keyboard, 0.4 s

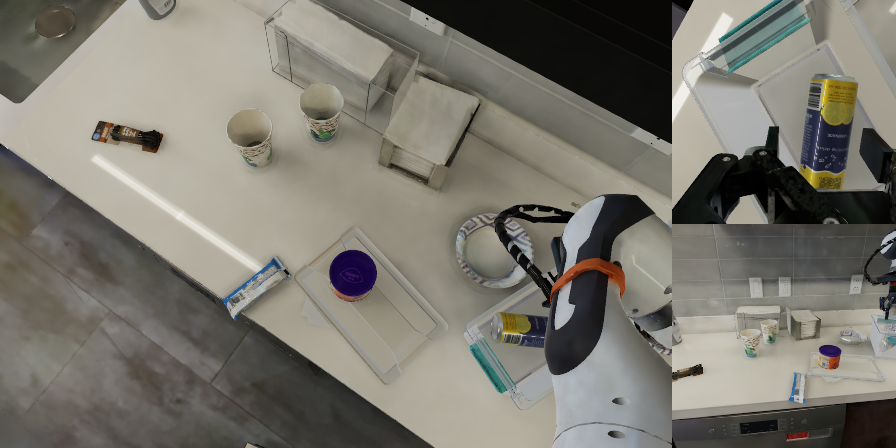R 352 800 110, -25 95 -19, 1 20 98, 64. Camera 959, 0 94 33, 100 -1 0

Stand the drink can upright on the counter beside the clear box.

> d12 f4 w3 e2
